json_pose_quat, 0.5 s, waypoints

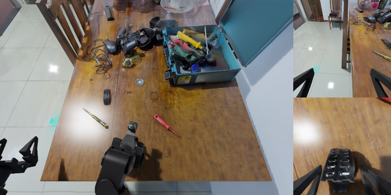R 539 -125 21, 40 -14 -91, -33 -94 0, 68. L 557 230 115, 94 1 -35, 2 -100 1, 99. Base. Camera 421 -180 611, 49 -2 -87, -5 -100 0
{"right": {"position": [0.539, -0.125, 0.021], "rotation": [0.035, 0.962, -0.166, 0.213], "gripper": 0.068}, "left": {"position": [0.557, 0.230, 0.115], "rotation": [0.000, 0.822, 0.011, 0.569], "gripper": 0.099}, "base": [0.000, 0.000, 0.000]}

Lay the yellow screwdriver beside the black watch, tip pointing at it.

{"right": {"position": [0.530, -0.099, 0.092], "rotation": [0.027, 0.970, -0.040, 0.239], "gripper": 0.070}, "left": {"position": [0.557, 0.230, 0.116]}}
